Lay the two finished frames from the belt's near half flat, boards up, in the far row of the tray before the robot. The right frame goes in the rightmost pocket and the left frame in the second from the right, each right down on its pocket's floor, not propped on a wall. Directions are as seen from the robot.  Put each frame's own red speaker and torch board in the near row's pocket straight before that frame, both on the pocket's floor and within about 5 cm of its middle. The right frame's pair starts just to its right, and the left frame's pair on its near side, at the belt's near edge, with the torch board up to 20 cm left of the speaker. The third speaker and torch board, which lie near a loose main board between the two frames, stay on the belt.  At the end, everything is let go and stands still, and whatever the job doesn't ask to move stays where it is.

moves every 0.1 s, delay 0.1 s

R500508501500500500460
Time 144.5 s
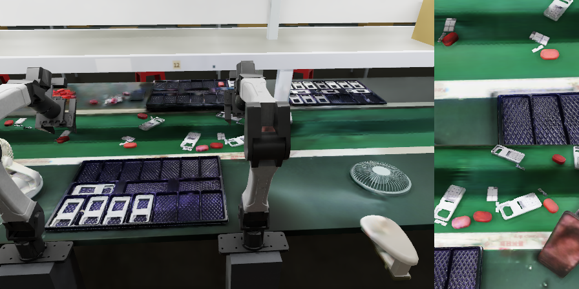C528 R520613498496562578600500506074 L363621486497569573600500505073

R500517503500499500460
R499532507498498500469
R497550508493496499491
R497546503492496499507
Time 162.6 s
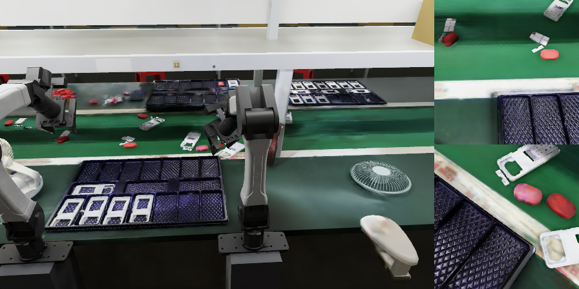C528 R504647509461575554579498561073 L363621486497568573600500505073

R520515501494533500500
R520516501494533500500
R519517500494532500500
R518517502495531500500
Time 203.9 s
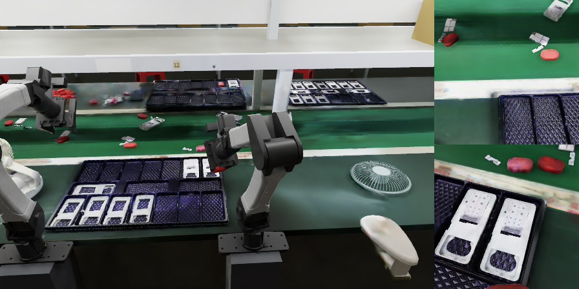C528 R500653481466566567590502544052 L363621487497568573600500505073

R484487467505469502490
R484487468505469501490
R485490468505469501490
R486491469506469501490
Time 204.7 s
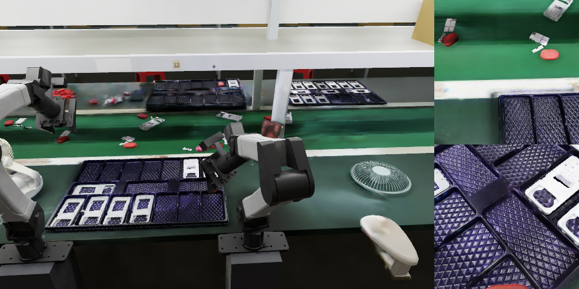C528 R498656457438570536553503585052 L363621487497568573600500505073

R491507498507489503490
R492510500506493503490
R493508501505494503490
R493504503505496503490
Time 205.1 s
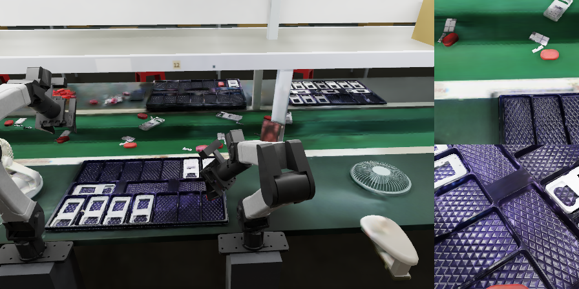C528 R497661455436569533547502588052 L363621487497568573600500505073

R493502503504497503490
R494501504504497503490
R494502505504498503490
R494503505504498503490
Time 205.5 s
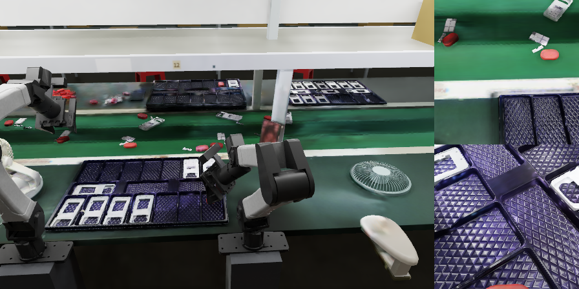C528 R497664455435569532545501589052 L363621487497568573600500505073

R494503504504498503490
R494499504503498502490
R494496504504498502490
R494493506504498503490
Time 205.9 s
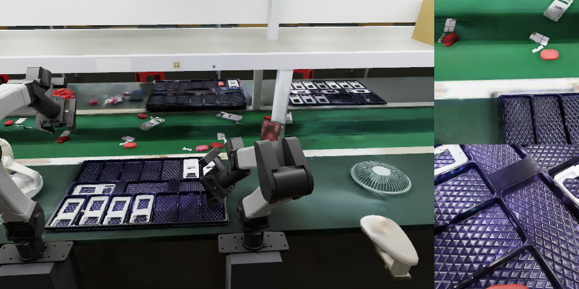C528 R497666455435569531545502589052 L363621487497568573600500505073

R494493506505499503490
R494493506505499503490
R494493506504499503490
R495494504503499502490
R496495502
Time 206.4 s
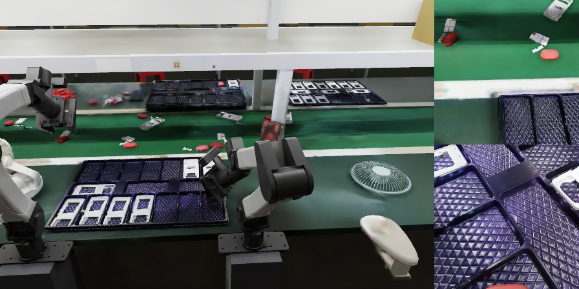C528 R497666456434568533545500589052 L363621487497568573600500505073

R497496502
R498497502
R498498501
R499498501
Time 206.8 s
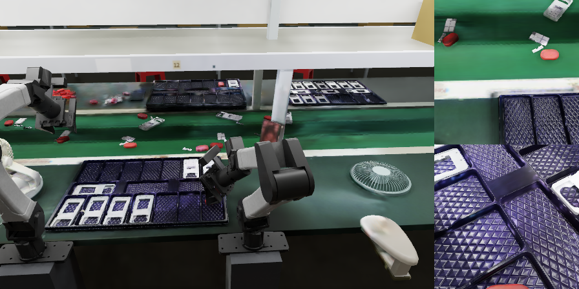C528 R496665456433567533544500590052 L363621487497568573600500505073

hold
hold
hold
hold
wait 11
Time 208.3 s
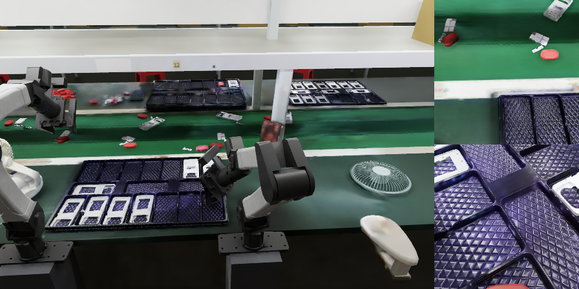C528 R496665456433567533544500590052 L363621487497568573600500505073

hold
hold
hold
R500501500500500500514
R500501500500500500512
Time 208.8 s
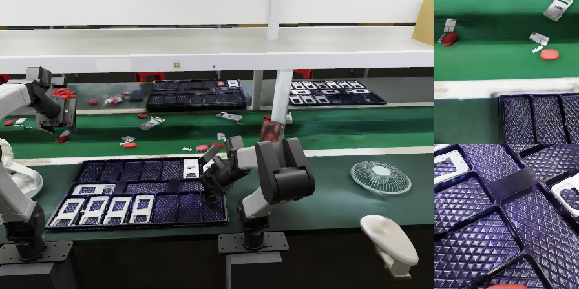C528 R496664456433566533544499590052 L363621487497568573600500505073

R500501500500500500512
hold
hold
hold
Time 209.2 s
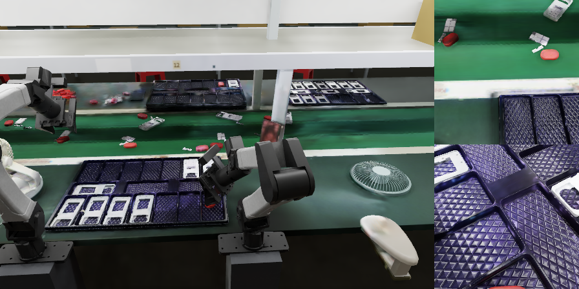C528 R496664456433566533544499590062 L363621487497568573600500505073

hold
R500492499
R500485499
R500471504501501500500
R500460509503503501500
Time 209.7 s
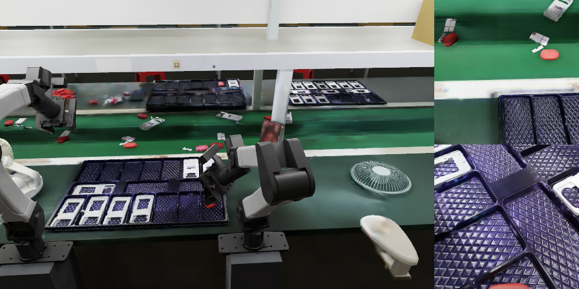C528 R496661456434568532544501590062 L363621487497568573600500505073

R500464523503509502500
R501474534503515503500
R502487531500515503500
R505496532498518502500
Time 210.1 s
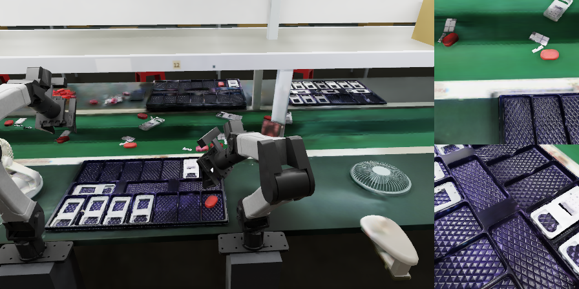C528 R494651464434563541551499586062 L363621487497568573600500505073

R504497537499521503500
R504498532499519502500
R505500533498520502500
R505501537499521502500
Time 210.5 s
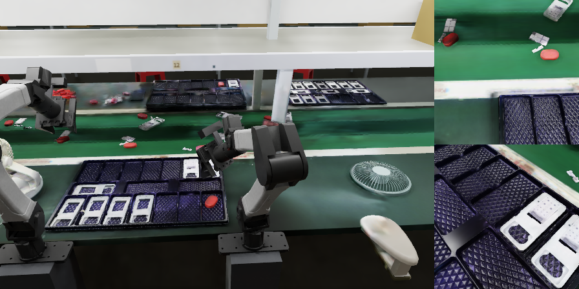C528 R494650475439560552565500576062 L363621487497568573600500505073

R505500533499519502500
R506501533499521502500
R506501537500522502500
R505501532500519502500
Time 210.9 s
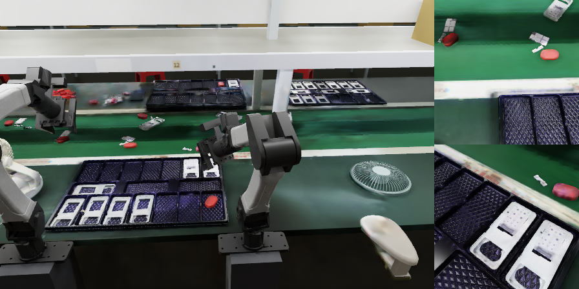C528 R494650488449557564579501562062 L363621487497568573600500505073

R507501533500519502500
R509501536501521502500
R509500534501519502500
R513501534501520502500
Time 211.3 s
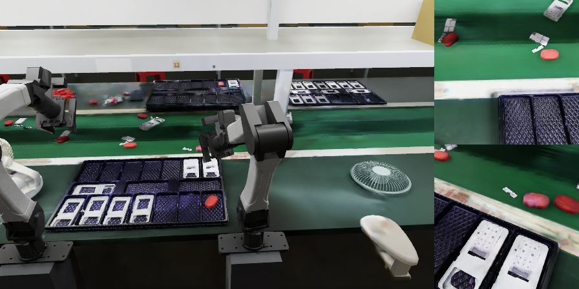C528 R495650499460554574588502547062 L363621487497568573600500505073

R514501537501521502500
R514501534501519501500
R518500534501520501500
R521500537502520501500
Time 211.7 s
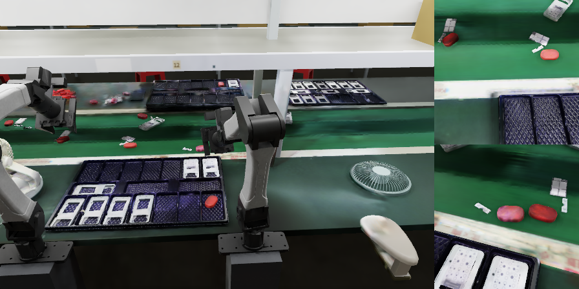C528 R496651510471552580595503532062 L363621487497568573600500505073

R521500536503519501500
R525501536502520501500
R527502536502521501500
R527501536503520501500
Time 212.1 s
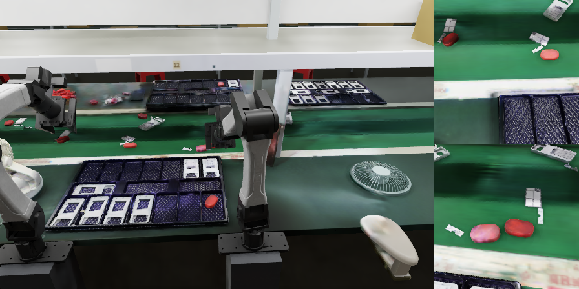C528 R500650522485549586599504515062 L363621487497568573600500505073

R530501535503520500500
R532501535502521500500
R532501536502521500500
R534501535503520500500
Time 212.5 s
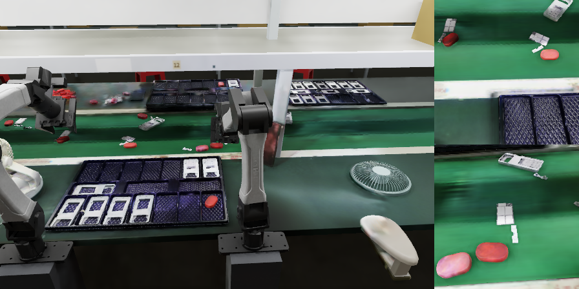C528 R507650535501546589600504497062 L363621487497568573600500505073

R535502534503520500500
R537504534502520500500
R528503523501515500500
R528503521501515499500
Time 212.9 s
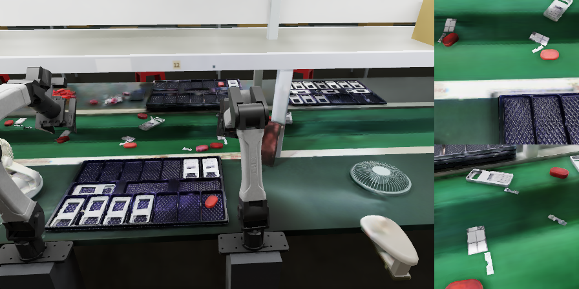C528 R515650547515542589598505481062 L363621487497568573600500505073

R530504524501516499500
R530506526501516499500
R534508526501517499500
R535508527501518499500
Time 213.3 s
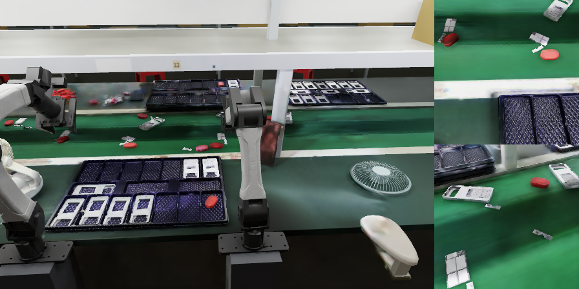C528 R521649556527540588595506468062 L363621487497568573600500505073

R529507521500515499500
R530507521500515499500
R530508523500516499500
R528508522501515499500
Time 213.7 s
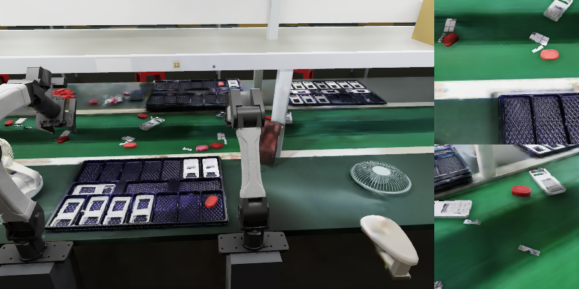C528 R528649565539538584590506456062 L363621487497568573600500505073

R527513517500514499500
R525515513499512499500
R522515511498511499500
R520515509498510499500
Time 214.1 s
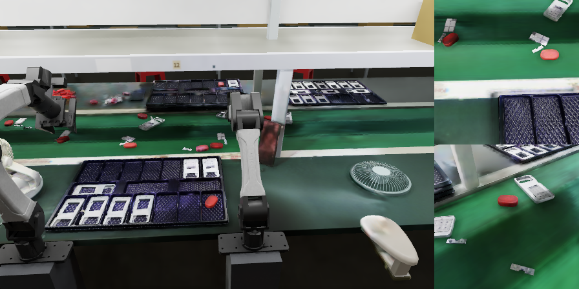C528 R534651572548537580585506447062 L363621487497568573600500505073

R517513506499508499500
R514514503498507499500
R512515501497506499500
R511517501497505499500
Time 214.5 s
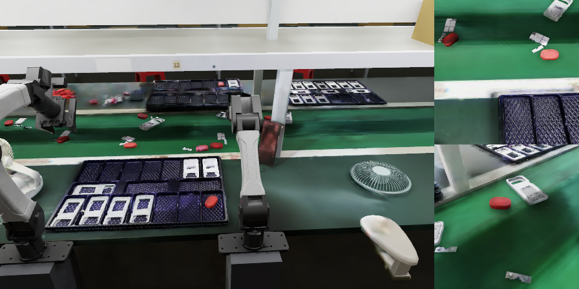C528 R536653575552536577582506443062 L363621487497568573600500505073

R511518500497505499500
R511519499496504499500
R511517499496504499500
R510514498497504499500
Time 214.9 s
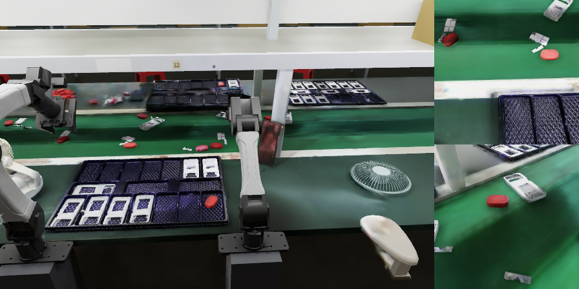C528 R536656576553537576581504441062 L363621487497568573600500505073

R509511498498503500500
R508510497498503500500
R508510497498503500500
R507510497498503500500
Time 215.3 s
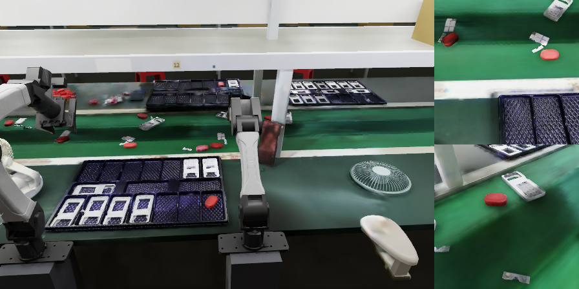C528 R537656576554537576580504441062 L363621487497568573600500505073

R506509498498502499500
R504507498
R502503499
hold
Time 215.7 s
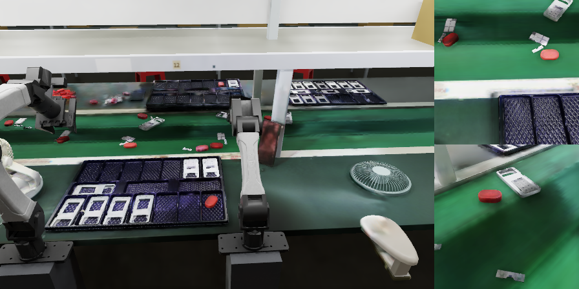C528 R539658575555538574579503439062 L363621487497568573600500505073

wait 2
R505499506
R510499512
R516501519
R518505520
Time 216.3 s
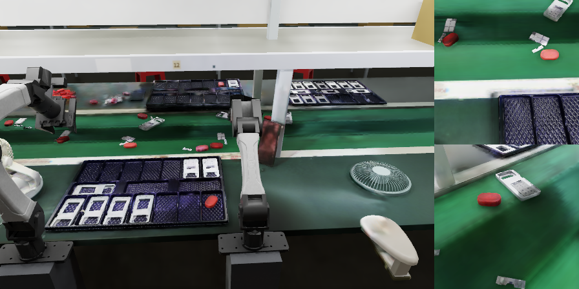C528 R541658579557538573578503438062 L363621487497568573600500505073

R512507515
R505512510497497501500
R500514507496497501500
R497514507497496501500
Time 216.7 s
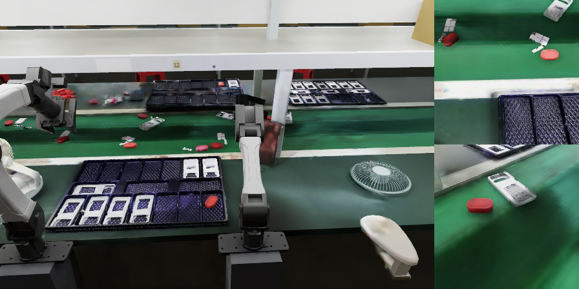C528 R546660582558539571577502437062 L363621487497568573600500505073

R498513506498497500500
R498513504498497500500
R498511502498497500500
R498511501498497501500
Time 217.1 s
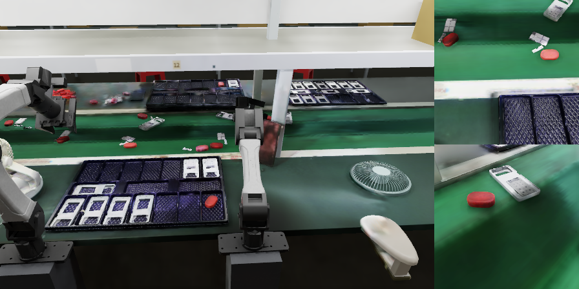C528 R546664583557540571578500437062 L363621487497568573600500505073

R498511501498497501500
R498510501498497501500
R498509501498498501500
R497506501
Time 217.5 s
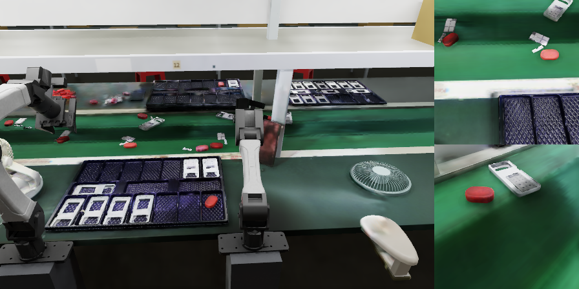C528 R547666583557542571578500437062 L363621487497568573600500505073

R497503502
R497502502
R497503502
R497503501
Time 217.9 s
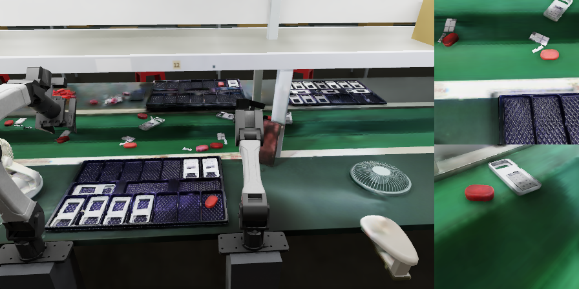C528 R547666583557542571578500438062 L363621487497568573600500505073

R498503500
R498502500
R498502500
R499502500
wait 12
R499501500500499500460
R499501500500499500460
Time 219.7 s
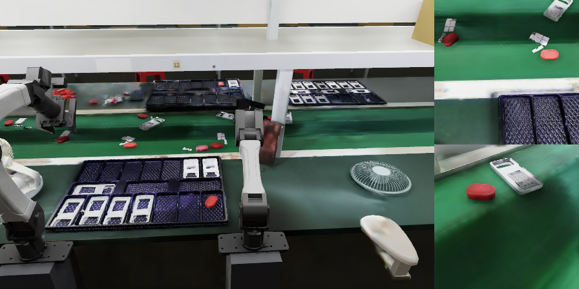C528 R546667584555542572579501439048 L363621487497568573600500505073

R501502498500501499460
R503501497499502499463
R503502497499502499463
R503501497500502499463
